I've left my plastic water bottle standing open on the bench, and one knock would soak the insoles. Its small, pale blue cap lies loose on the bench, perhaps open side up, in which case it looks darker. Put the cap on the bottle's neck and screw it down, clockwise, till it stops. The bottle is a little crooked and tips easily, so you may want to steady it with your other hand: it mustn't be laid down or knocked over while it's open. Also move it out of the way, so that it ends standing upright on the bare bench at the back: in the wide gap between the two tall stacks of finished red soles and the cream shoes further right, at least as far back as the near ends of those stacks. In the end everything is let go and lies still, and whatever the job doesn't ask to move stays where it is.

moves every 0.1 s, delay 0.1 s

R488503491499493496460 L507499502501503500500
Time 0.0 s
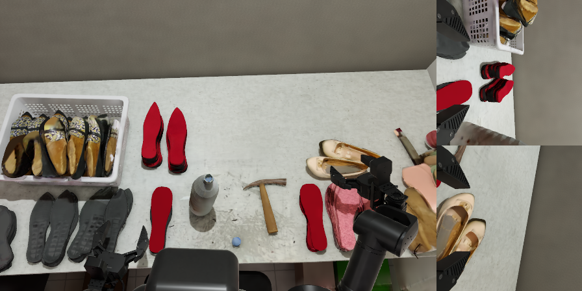C566 R603758354473560575594498535108e581743234 L428761305514530594599500486108e413707168

R476506482498487492460 L514498503501506500500
R482506485498490494460 L511498503501505500500e470498506
R482507484497490494468 L511498503501505500500e462497509
R475507480497486491485 L516499502500507500500
R481506485498490493493 L511500501500504499500
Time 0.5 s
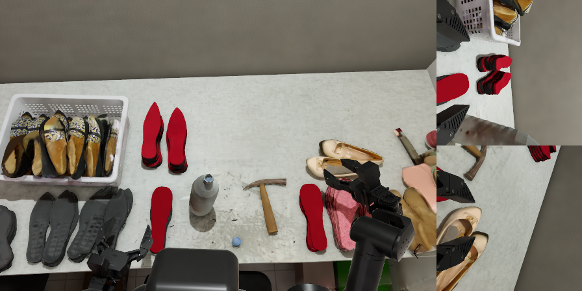C566 R594760347467566568585490552062e584741228 L433760307522528593597501477108e404708171

R482506484498490494500 L511497502501505499500e479500508
R476507480497486492500 L515496503501507500500e475501511
R482506485498490494500 L511499502501505500500
R481506485498490494500 L511498503501504500500
R475507480497486491500 L515498503501506500500
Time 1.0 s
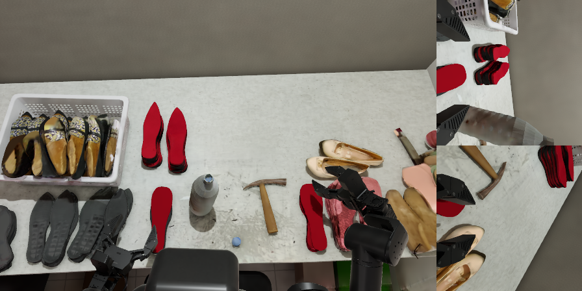C566 R583762340462572558572483568058e587738221 L439759308530527592595501469108e396708175

R481506485498489494500 L511497503501505500500
R481506484498490494500 L511497503501505500500
R476507479497487492500 L515497504501506500500
R480505484498489494500 L511497503501504499500
R481506485498489494500 L511497503501505499500
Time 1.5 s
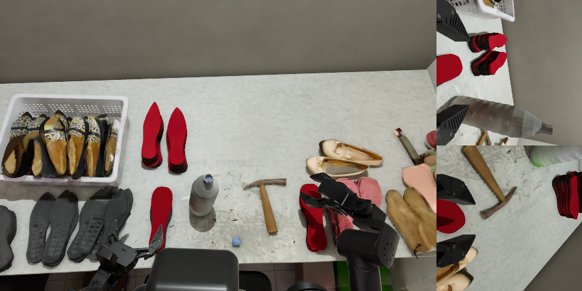C566 R572765332461579547553477582058e591734217 L445758309538525589592501460108e393711178

R476508480497486491500 L515497503501507500500
R481506485498490494500 L511498502501505500500
R480506484498489494500 L511498502501504500500
R476508480497486491500 L515497503501506500500
R481506484498489494500 L511498503501505500500
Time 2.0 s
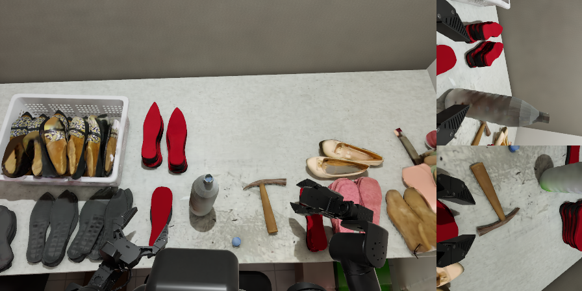C566 R562768324463585536532475591058e596729215 L451757310546524585588502452108e390714181

R481506484498489494500 L511497503501505500500
R476508480497486492500 L515497503501506499500
R480506485498490495500 L511497503501504499500
R481507485498490494500 L510498503501505500500
R476508481498486491500 L514499503500507500500
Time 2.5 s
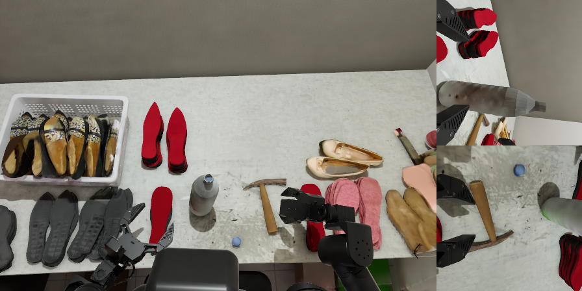C566 R552771317466591526511476597058e601724218 L457755311554522581583502444108e388717186

R481505485498489494500 L510499503500504500500
R481506485498489494500 L511497502501504500500
R477508482498486492500 L515497503501507500500
R481505486498490495500 L511497503501505500500
R481505487498490494500 L510497503501504500500
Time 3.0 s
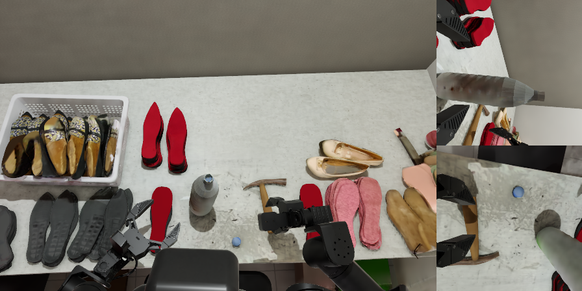C566 R541774308474595516487480597058e606720226 L463754313562521576577503437108e385721191

R476507482498486492500 L515498502501506500500
R480505486499489495500e503496525 L511498502501505500500
R480505487499489494500e498500526 L510499503501505500500
R477507483498486491500 L514499503501506500500
R479505487498490495500 L510498503501504500500
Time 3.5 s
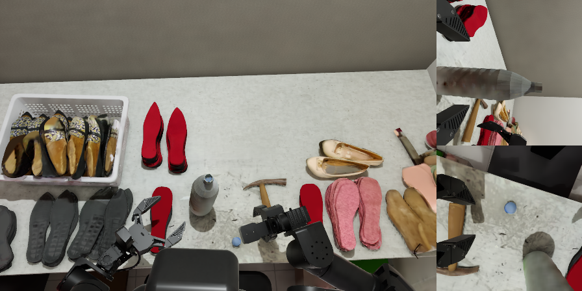C566 R532778301484598508466487593058e606721238 L469753314568520570571504430108e383725196

R480505489499490496500 L510498502501504499500
R481505487499489494500e489508524 L511499502500505500500
R479506486498490495500e488506526 L511499503500505500500
R489502494499494497500 L506498501501503500500
R490502495499495498500 L505500501500502500500
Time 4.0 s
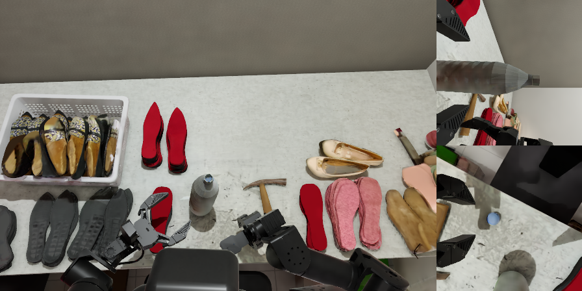C566 R523781294493600503449494586058e600726249 L474752315573518565566505425108e382728201

R490503494499495497500 L506501501500503500500
R489503493499495497500e496495523 L506499501
R493502496500495498500 L504500501500502500500
R494501497500496498500 L504500500
R494502496500497498500e497493520 L504500501500502500500
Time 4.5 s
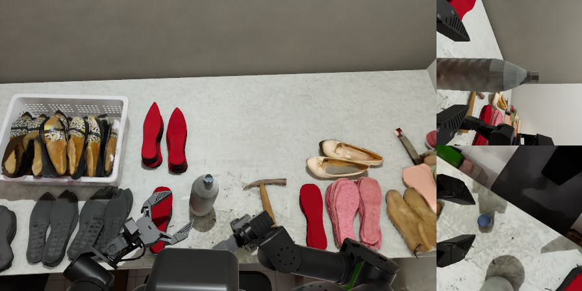C566 R518782291497600500442498582058e597726257 L476751315576518563563505423108e382730204

R494501497500496498500 L504500500
R494501497500496498500 L503500500500502500500
R495501498500497499500 L503501500
R498500499
Re499495508
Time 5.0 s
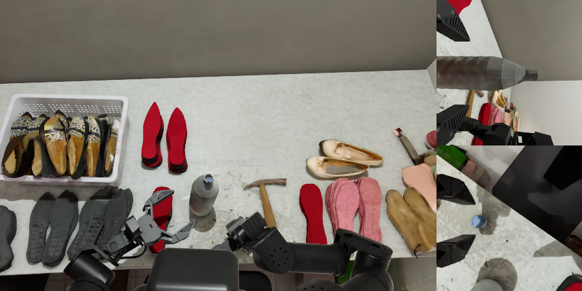C566 R516783290500600500438500578058e596724263 L478751316577518561561505421108e382731206

Re499496507
hold
hold
hold
hold
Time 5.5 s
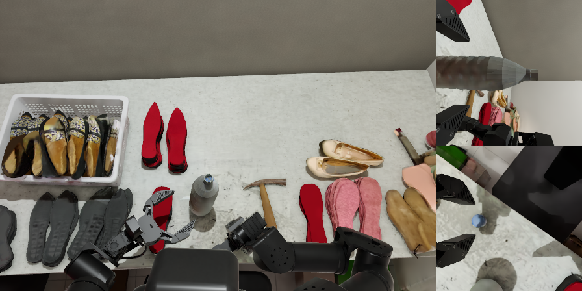C566 R516783290500600500438500578058e596723265 L478751316577518561561505421108e382731206

hold
hold
hold
R497509501 L511500509501500500500
R495517501 L522500518502500501500
R496514498 L517497515
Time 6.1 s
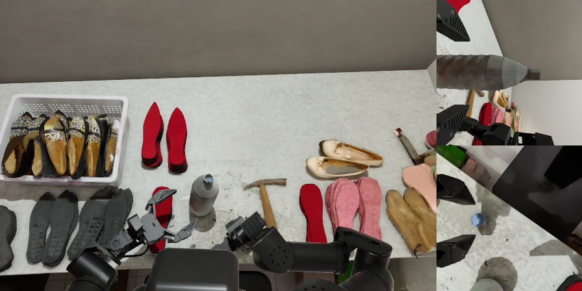C566 R515785291499600501438499578058e596723265 L481752318577518561561506421108e383733208

R497511497e497496510 L515497513
R497511499e498494512 L515501514
R500510501 L515500513
R500506500 L509499508
R499505499 L507500507
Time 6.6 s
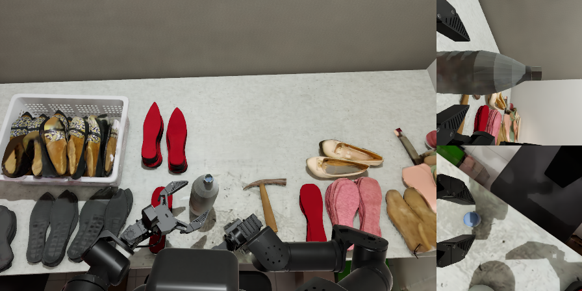C566 R514790290500600500438499578058e595722267 L489752324578518561560507421108e388740216

R499505500e498495509 L508501507
R499505499e498493511 L508501507
R500503502 L506500506
R500503500 L504500506
R500503500 L505500505
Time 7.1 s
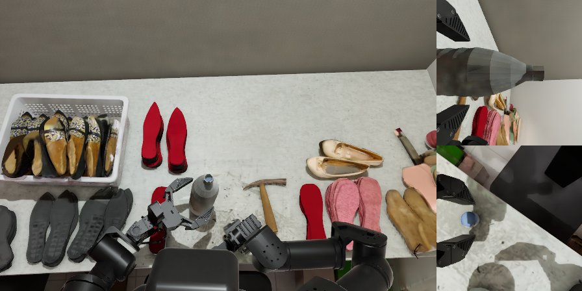C566 R514792290500600500438500578058e595720270 L492753326578518560560507421108e391743219

R500504500e498496508 L505501505
R500504499e498494509 L505500505
R500501501500500499460 L502500504500500500460
R499500500500500500460 L501499502501500500460
R499500500500500500460 L500500501500500500460
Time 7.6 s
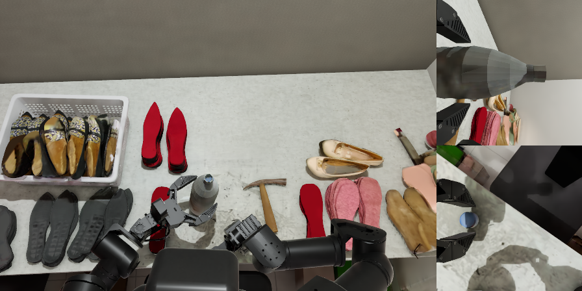C566 R514794290500600500438500578040e595719272 L494753328578518561560507421096e392744221

R500500500500500500469 L500499500500499500460
R500500500500500500470 L500499500500499500460
R499500500500500500470 L500499500500500500460
R499500500500500500470 L500499500500500500460
hold
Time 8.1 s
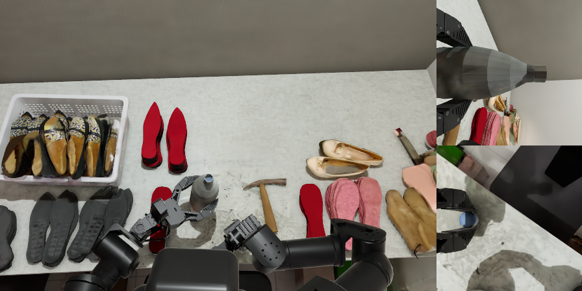C566 R514794290500600500438500578030e595718272 L494753328577518561561507421086e393745221

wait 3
R500484501501492500490
R500468501501484501490
R499460506502482502490
R497459510502482502490
R496459512502482501490e507470514
R496459514503483501490e506469514
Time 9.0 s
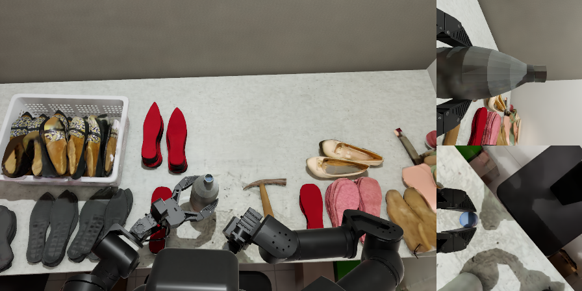C566 R513778290498600499418499557030e599709275 L494753328577518561561507421086e393745221

R495459515504482502490
R494460514503482502490
R494460515503483502490
R494460516503483502490
R494460516503482502490e498470513
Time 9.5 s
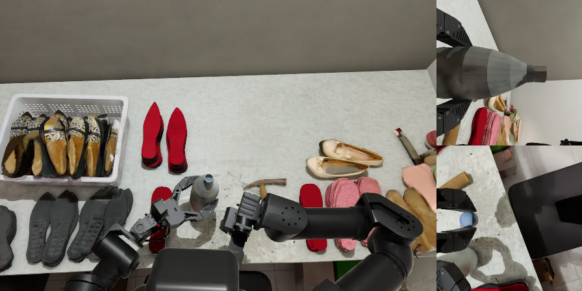C566 R510759294496600500404496527030e600696281 L494753328577518561561507421086e393745221

R492461516503482502490e496468514
R493461517503482501490
R493461516503482501490
R491461517503482502490
R491461516502482502490e488472513
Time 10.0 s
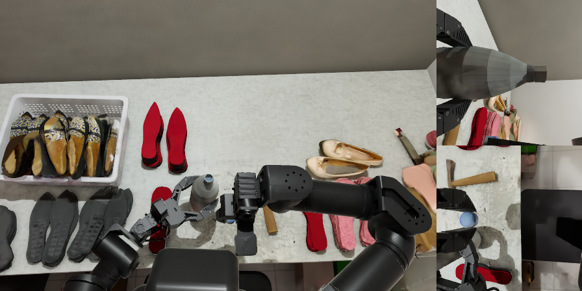C566 R507739301493600501400493493030e597684288 L494753328577518561561507421086e393745221

R491462516502483502490e486469513
R492462517503483502490
R491464516502482502490
R490464517502482502490
R488470518502482502490e476475514
